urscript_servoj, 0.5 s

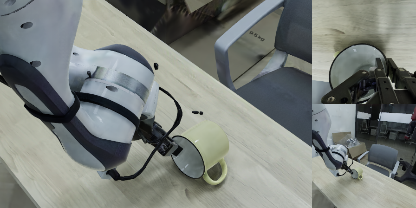R joints 13 49 -8 -104 -103 164 120, 661 55 44, 53 -28 -80, 25 95 -18, 11. Camera 233 -347 770, 48 51 -72, 73 -69 0
servoj([0.2211, 0.8536, -0.1392, -1.8210, -1.8036, 2.8567, 2.0969])
rq_move(221)

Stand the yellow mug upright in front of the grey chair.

servoj([0.0151, 0.7241, 0.0417, -1.8780, -1.1059, 2.8710, 1.6209])
rq_move(255)
